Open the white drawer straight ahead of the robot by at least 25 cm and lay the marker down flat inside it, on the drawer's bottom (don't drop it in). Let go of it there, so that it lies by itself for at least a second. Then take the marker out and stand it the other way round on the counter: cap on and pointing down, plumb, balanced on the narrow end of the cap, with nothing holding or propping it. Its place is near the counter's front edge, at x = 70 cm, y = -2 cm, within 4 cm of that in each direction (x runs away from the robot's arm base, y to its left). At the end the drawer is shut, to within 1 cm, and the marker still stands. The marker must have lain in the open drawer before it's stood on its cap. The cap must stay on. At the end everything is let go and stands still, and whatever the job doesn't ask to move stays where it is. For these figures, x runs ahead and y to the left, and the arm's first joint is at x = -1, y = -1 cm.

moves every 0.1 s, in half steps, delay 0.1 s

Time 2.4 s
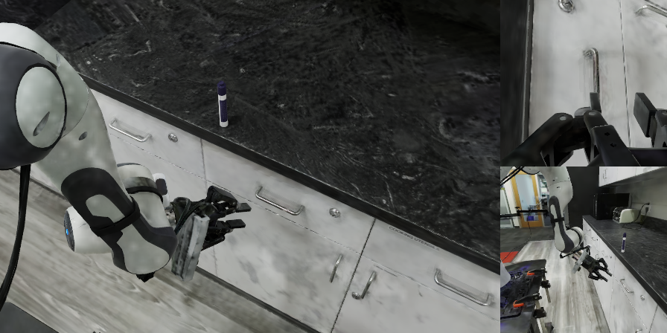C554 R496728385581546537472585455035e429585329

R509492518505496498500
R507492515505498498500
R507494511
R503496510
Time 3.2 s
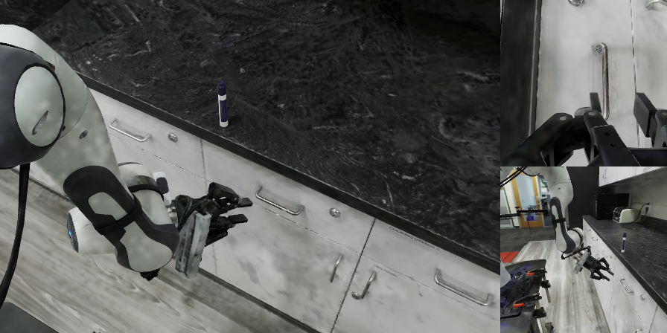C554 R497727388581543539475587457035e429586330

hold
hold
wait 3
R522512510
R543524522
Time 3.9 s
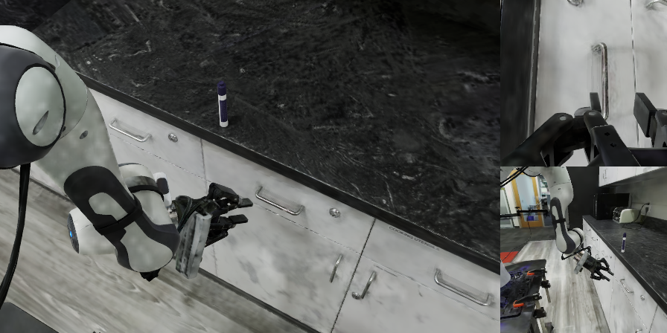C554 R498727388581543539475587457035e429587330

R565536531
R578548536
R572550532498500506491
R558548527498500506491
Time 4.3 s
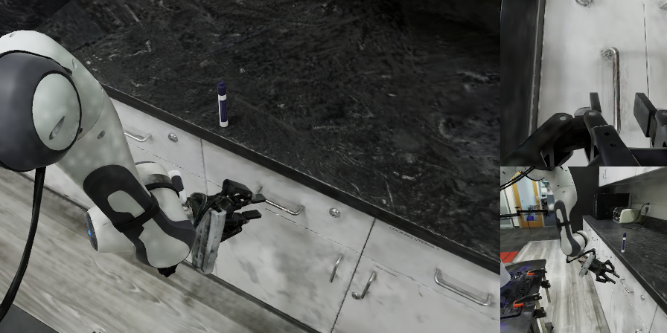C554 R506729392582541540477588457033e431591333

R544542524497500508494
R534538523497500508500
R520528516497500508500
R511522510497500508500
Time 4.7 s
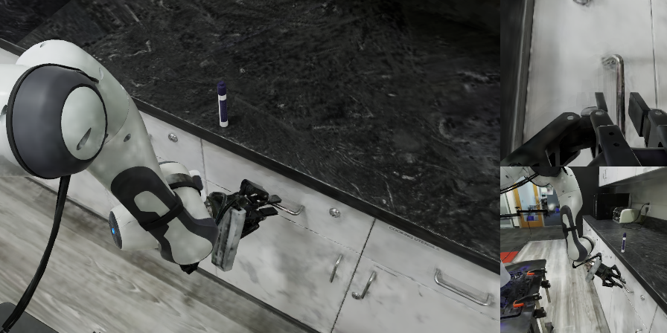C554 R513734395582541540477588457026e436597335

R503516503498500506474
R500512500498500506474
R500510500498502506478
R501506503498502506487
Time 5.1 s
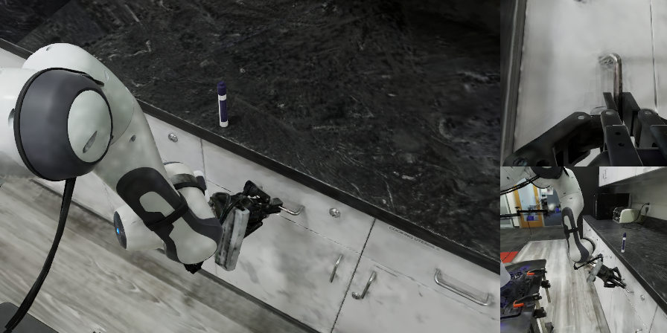C554 R514736396582541541477587457010e436599336

R501502503498502506491
R501502503498502506491
R501502503498502506491
R501502503
R501502503
R501502503
R501502503
R488502479493502508491
R474504455490500511491
R454504420484500516491
R434504386476500519491
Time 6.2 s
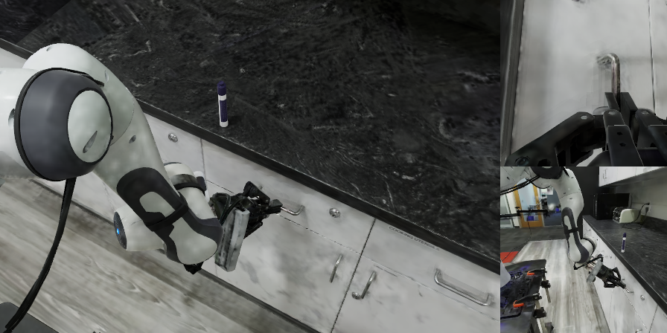C554 R514736395581542541477587456008e436598335

R418504359471500522491
R408504340469500523491
R402504332468500525491
R401504329466500524491
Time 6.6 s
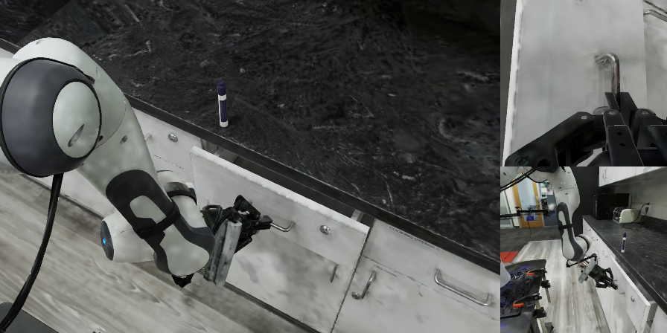C554 R507736384578550538472582450008e435592332

R402506332466500524491
R404506333466498524491
R404506335466498524491
R404506335464498523491
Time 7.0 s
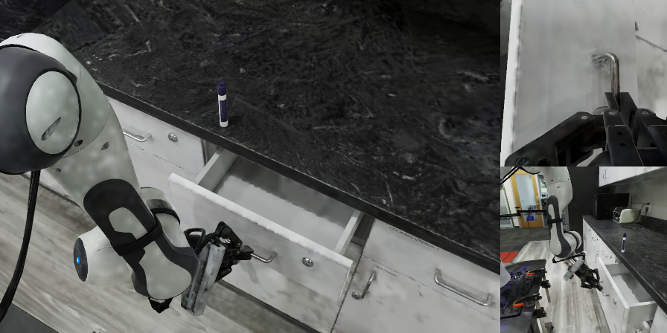C554 R497736366574559532466574442008e433584327

R404506335464498523491
R404506335464498523491
R412506348469498523491
R418506359470500519491
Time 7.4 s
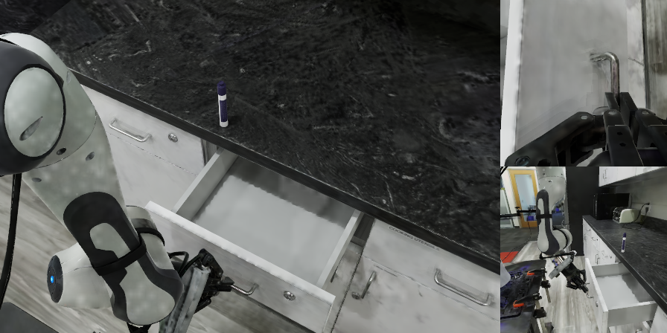C554 R487736349569568526462564433008e433577323

R437506391476500515491
R454506420481500512491
R467506444486500510491
R477506458487500508491
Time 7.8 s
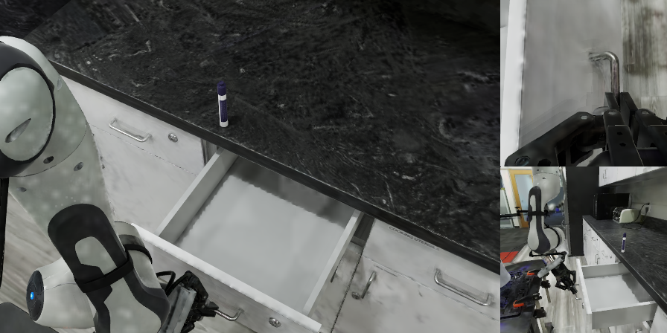C554 R481736339565573522460558429008e432574320

R479506463489500507491
R478506465489500507491
R478506465489500507491
R478506465489500507491
R478506465489500507514
R478506465489500507511
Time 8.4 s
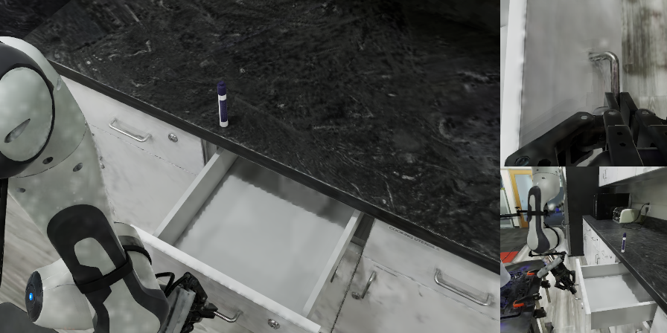C554 R481736338565573522459558429008e432574319

R478506465489500507511
R485502471490500505500
R486502474492502504500
R486502474492502504500
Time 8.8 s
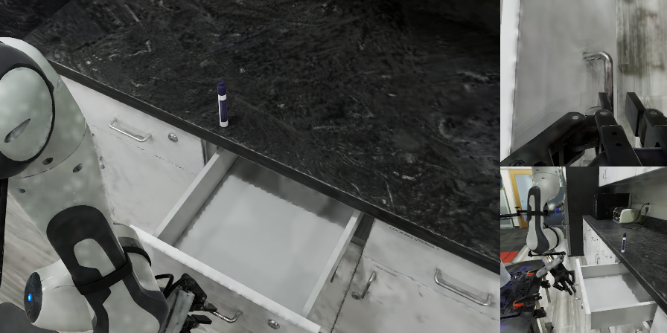C554 R480737337564574521459556428020e432574319

R486502474492502504500
R486502474492502504500
R486502474494502504500
R486502474494502504500
R486502474494502504500
R471472479492502504500
R458444487492502504500
R442396501489496496500
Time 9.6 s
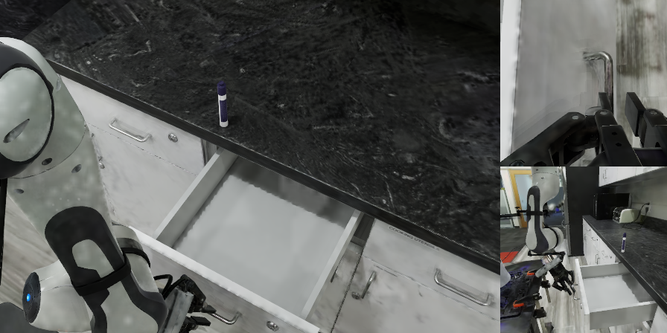C554 R479736336564574519459554427019e432572318

R433354517489490490500
R435316534486480478500
R441292541483474471500
R454290558478468460500
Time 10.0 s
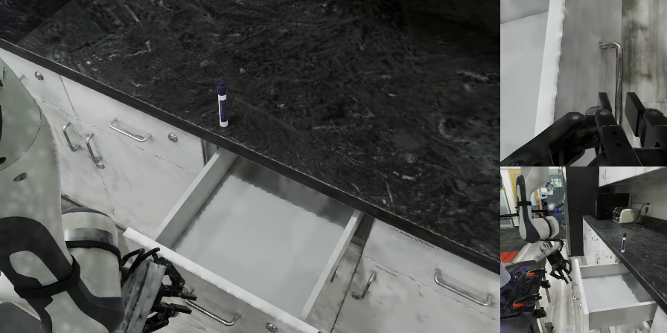C554 R470722339567573515465549420019e428562304

R460298571474466455500
R472338603472466454500
R481376631471468456500
R492420661471472456500
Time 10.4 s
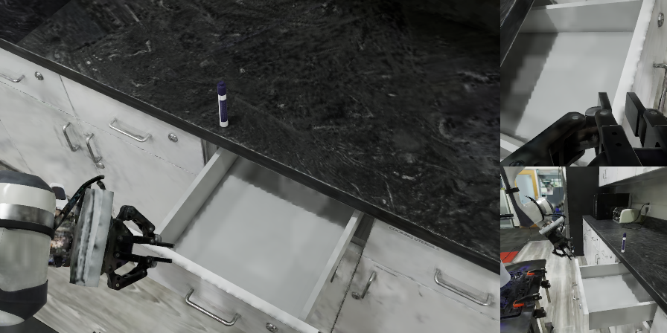C554 R464696351578560519489543410019e425553285

R499450682470476458500
R500474693470478458540
R498490699470478458540
R497494702471478456540
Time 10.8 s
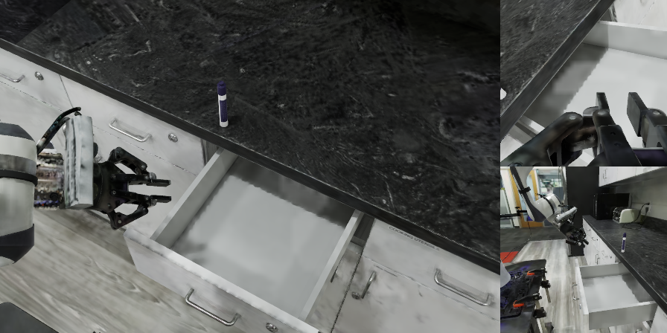C554 R463686375584548525510531405028e421556293

R495494706473478457540
R507494704474476455538
R521494700474474455528
R543504660478478460519
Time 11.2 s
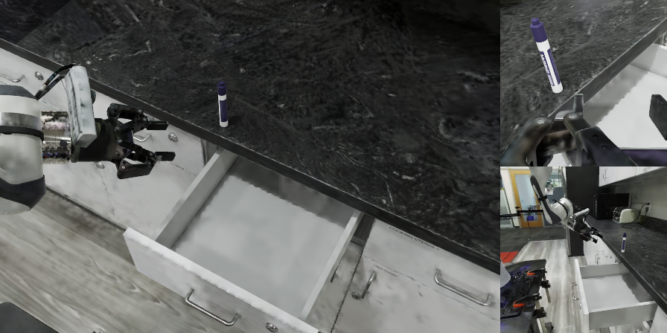C554 R463684402588536530526514405065e416566310

R565510623482484466509
R556508577489490477500
R536502549495494485500
R512494532499496491500
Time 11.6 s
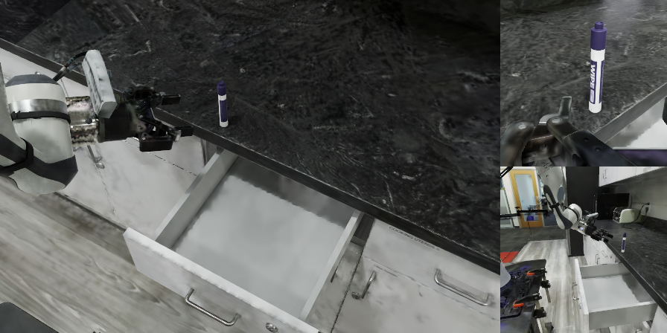C554 R471687417590527534535501406079e415576320

R498488525502498494500
R495486521
R495486520
R497490514
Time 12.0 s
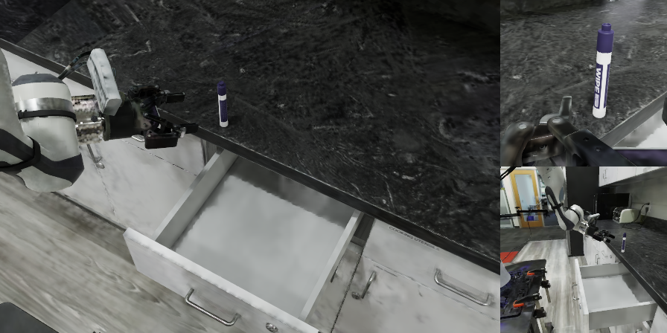C554 R472687419590526534536500407079e415577322

R497494508
R499496502
hold
hold
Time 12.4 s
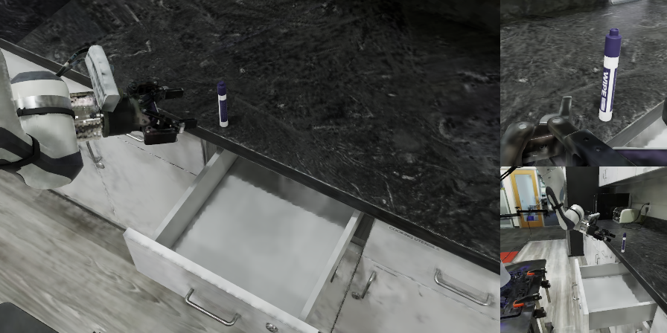C554 R471686421590525535536500407079e415578322

hold
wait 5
R521504507
R541506515
R558510521499500502472
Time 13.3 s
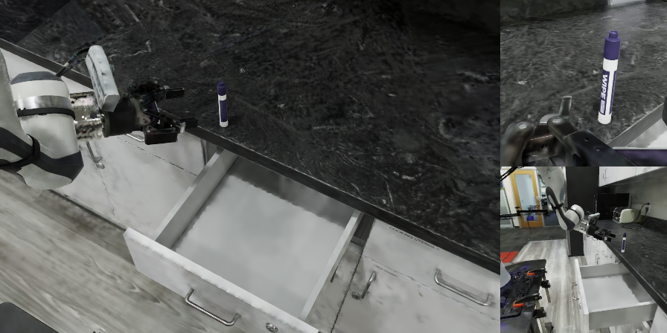C554 R473685421591523535536499407079e415578323

R563516524499498504472
R557520524500498506476
R547520523500498506486
R539518522500498506500
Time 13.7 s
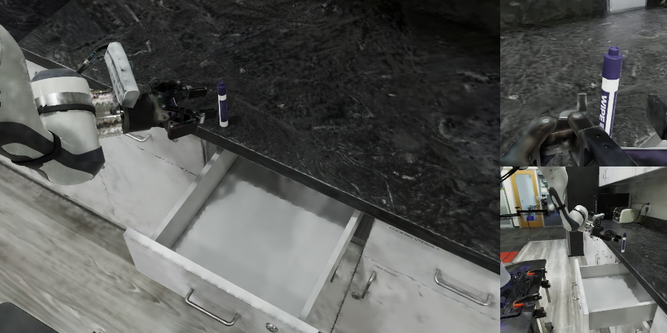C554 R481685423591521535536499407053e417579324

R534518523500498506500
R523518519500498506500
R514518514500498506500
R506516508498498506460
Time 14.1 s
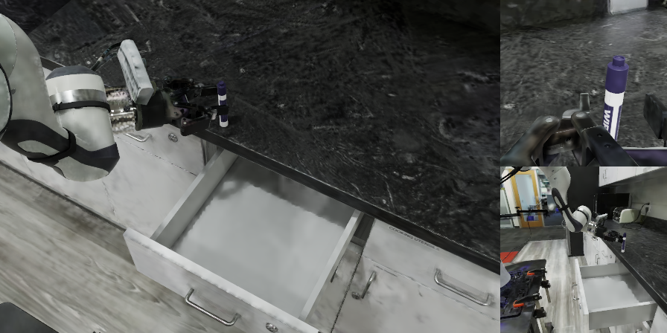C554 R486685425591521535536499407051e419581325

R502516507498498506460
R502514507499498508460
R502514507499498508462
R502512505498500506472
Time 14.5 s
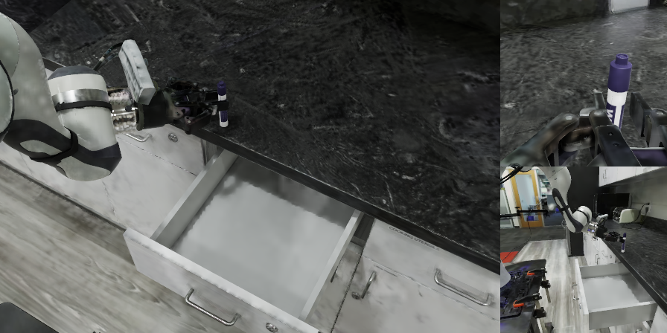C554 R486686426591522535536499407022e419581326

R504508501499500504482
R500508500499500502483
R498508499497500501483
R496508499497500501483
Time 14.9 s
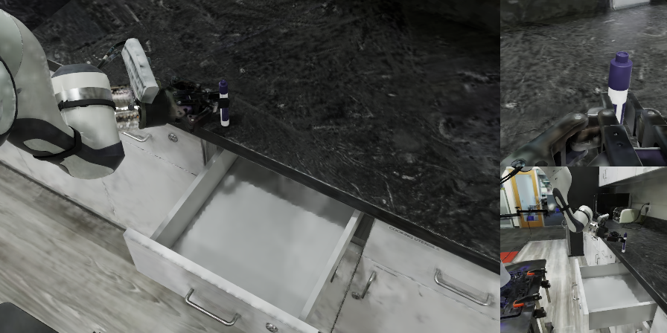C554 R487686426591523535536500407016e420581326

R496508499
R496508499
R497508497
R497508497
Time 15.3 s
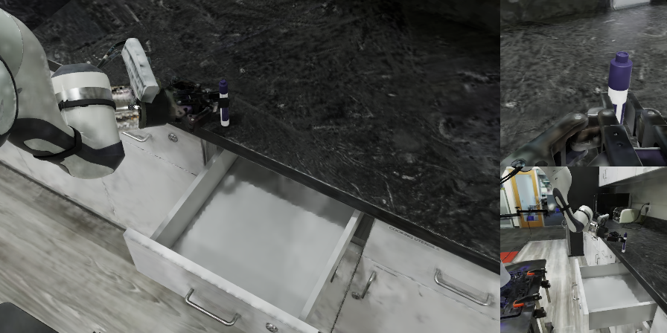C554 R487686427591523535536499407016e420581326

R497508497
R497508497
R497508497
R497508497
R497508497
R497508497
R497508497
R497508497
R498482487500502506490
R499458478502506513490
R501468443503514533490
R503478408504522548490
R507488373503528563490
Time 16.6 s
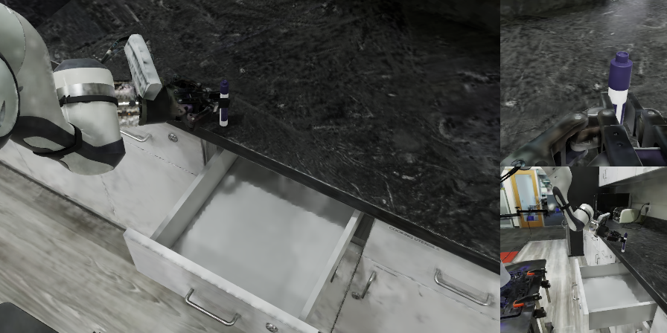C554 R487686425589530533534503406016e422579324

R504498349503532569490
R503506334503534575490
R497514327503534575490
R497524334505534576490
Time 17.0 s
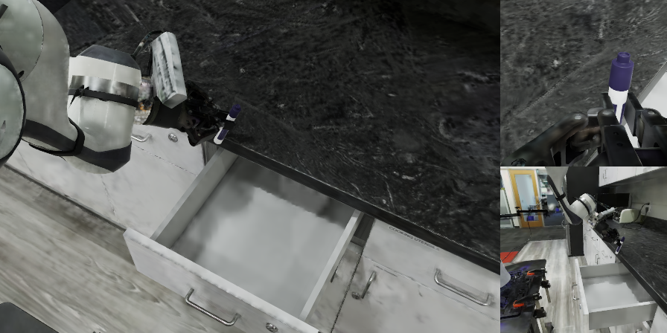C554 R490688410578559522516514402016e430568314

R497526346506534574490
R500538367506534574490
R503548382504534573490
R506566405504534573490
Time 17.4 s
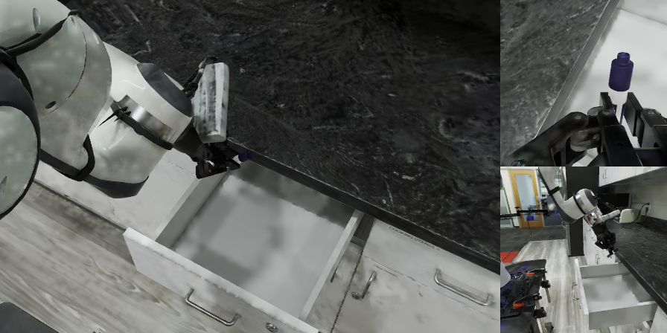C554 R492696392552584512493519402016e438562304

R507580420504534572490
R509592433504532572490
R510604442504532572490
R510608448504530572490
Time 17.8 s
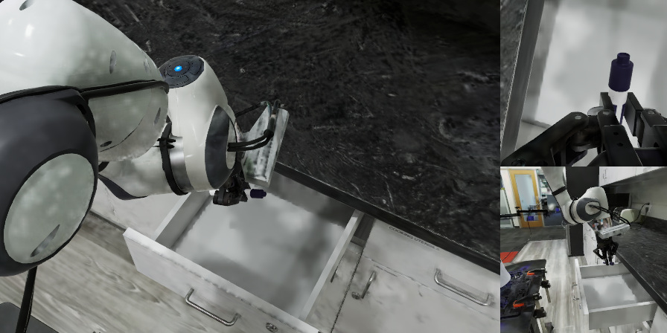C554 R496707381519598509469514406016e450564301

R511608457504528572490
R506620472503522558490
R495632483499516546490
R480628497498508531490
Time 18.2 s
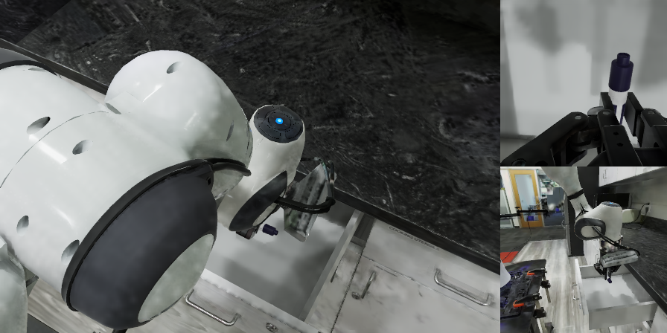C554 R501722374490599513452507413016e468573299

R468618506495502521490
R467592510495498513490
R473570510497498508490
R480550503
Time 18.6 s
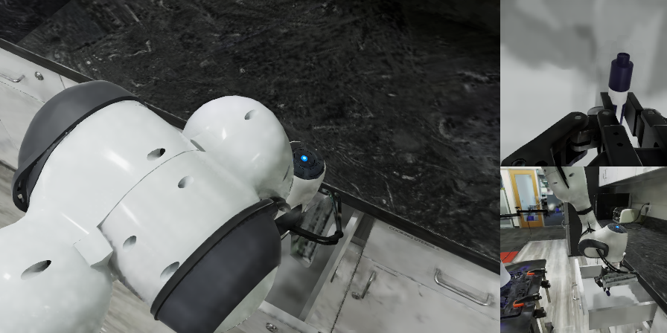C554 R500738374481597513449502414016e479585303

R481538500
R482528496495496502490
R481522493495496502490
R481520493495496502490
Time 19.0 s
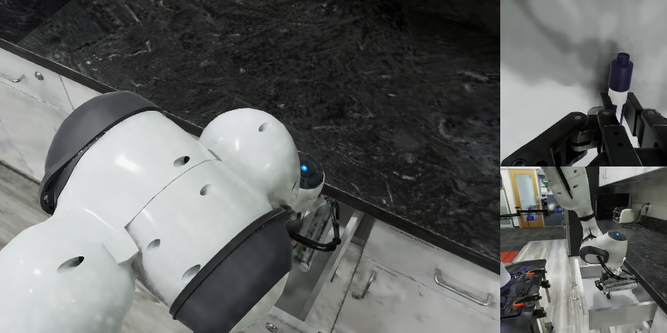C554 R500744375480597514449502414016e481589304

R482520491495496502490
R482518491495496502490
R482514490493496502490
R482510490494496500490
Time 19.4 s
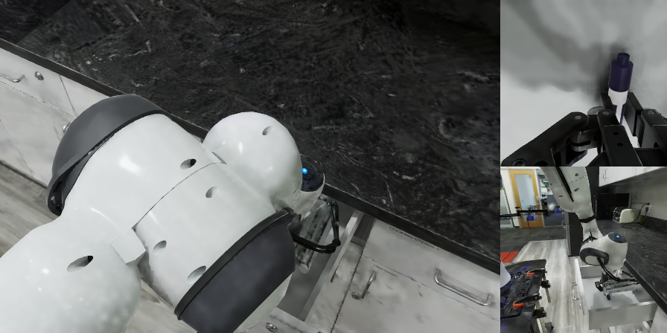C554 R500745375480597514449502414016e482591305

R482508490494496500490
R481508487494496500490
R481508487493496502490
R484508486493498502490
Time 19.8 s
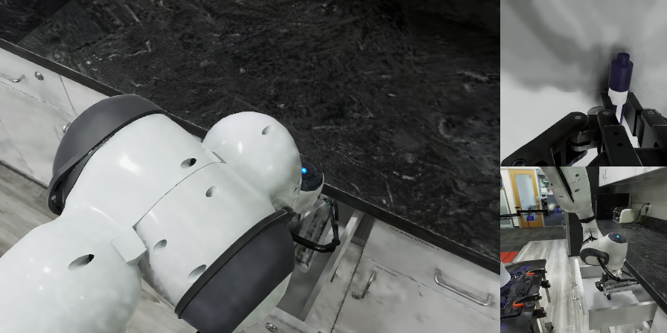C554 R500745376480597514449502414016e482591305

R484508486493498502490
R484508484495498502490
R484508484495498502490
R484508484495500502490
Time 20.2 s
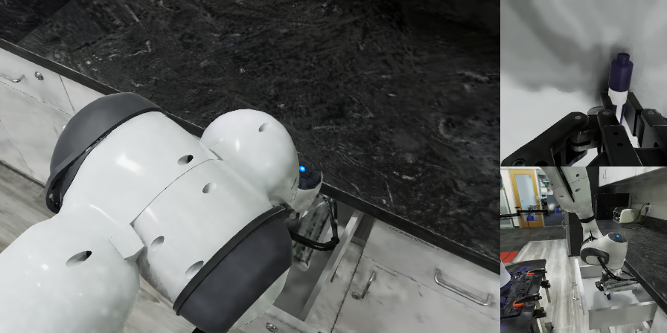C554 R500745376481597514450502414016e482591306

R484508484495498502490
R493496491497500501490
R502486501500500500490
R502490501
R502494501
R500496500500500500529
R500494500500500500529
R500496500500500500529
R500496500500500500519
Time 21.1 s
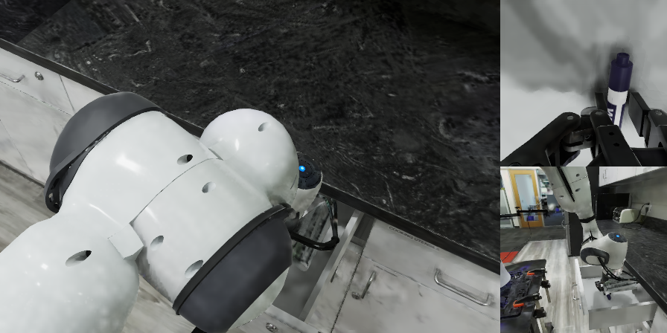C554 R500745376481597514450503414030e481591306

R500494500500500500510
R500494500
R500496500
R501496498
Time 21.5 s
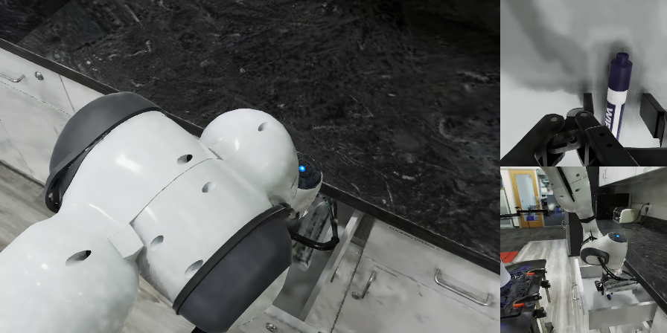C554 R500745376481597514450503414045e481591306

R503496499
R503496499
R503494499
R501494498
R498490499494500492500
R496486501489500483500
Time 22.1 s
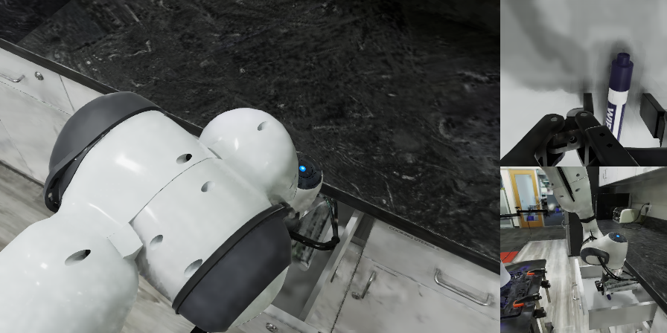C554 R500745376481597514450503414045e480591307

R490478505482502472500
R482470509477504464500
R476472508474504459500
R473476503473504457500
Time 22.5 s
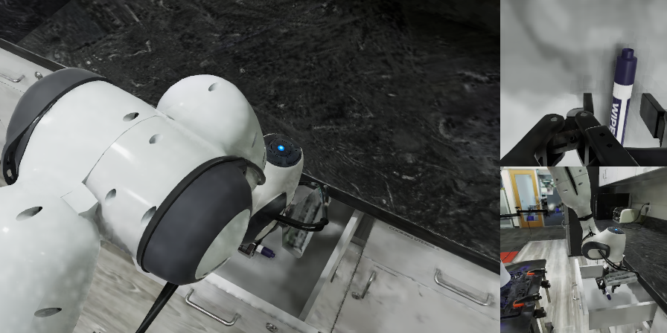C554 R500743378493600506451502413045e470588315

R475492498472504458500
R480508491472504460500
R486518485475504468500
R493528483480506474500
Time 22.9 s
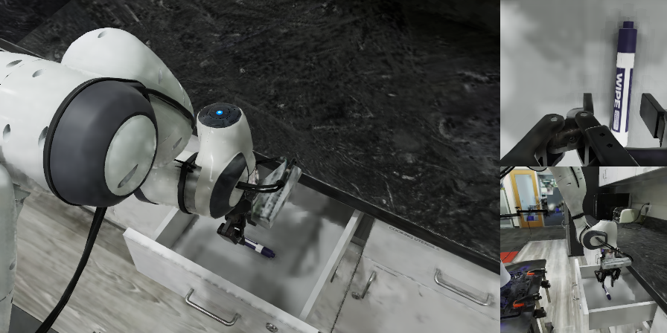C554 R496740381514599494451501413045e450586325

R502538482485506482500
R510542482489504488500
R516538484492504493500
R517530487493504495500
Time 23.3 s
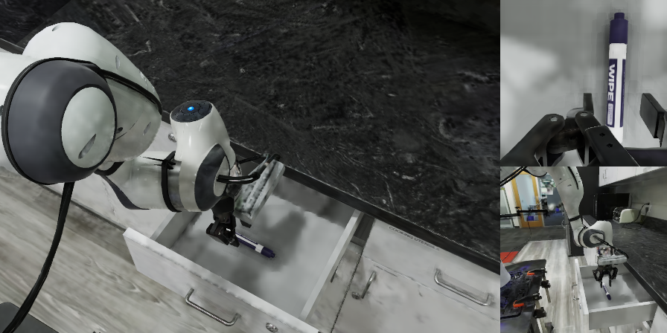C554 R494742381522597489451501413045e441588329

R514524490495504496500
R510520491495504496500
R505520491495504496500
R505520491494502498500
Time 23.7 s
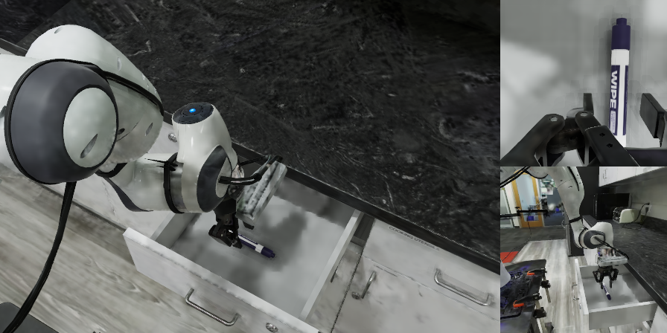C554 R495743380523597488451501413045e441589330

R503520491
R504514495
R503508497
hold
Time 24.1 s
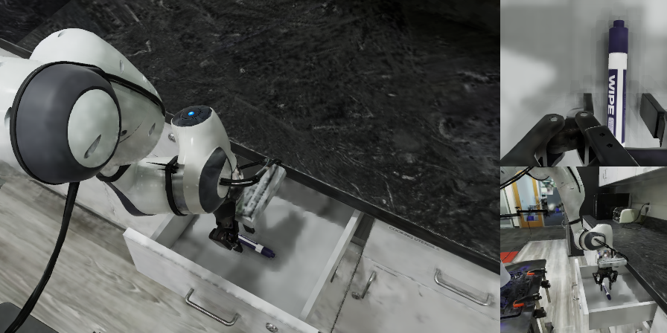C554 R496745379524596486450500413045e441591331

hold
R496498501
R493498502
R494498500
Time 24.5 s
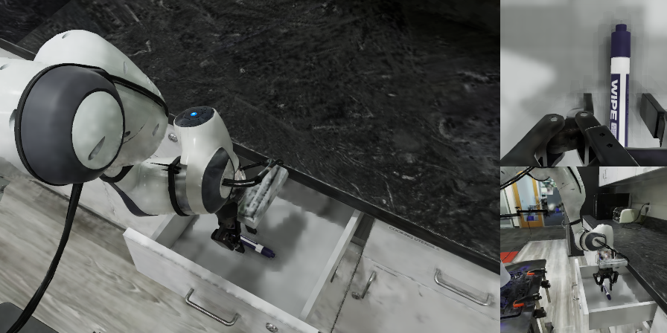C554 R496746379524596485450500414045e442592331

R494496500
R496496499
R499496497
R499496497
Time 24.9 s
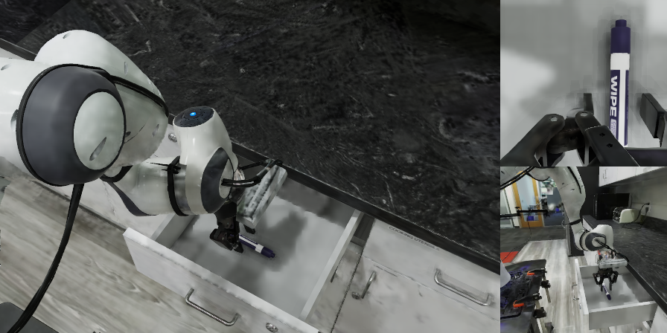C554 R496746379524596485450499414045e442592331

R499496497
R499496497
R499496497
R499496497
R499496497
R499496497
R497498497
R497498497
R497500497
R499500497
hold
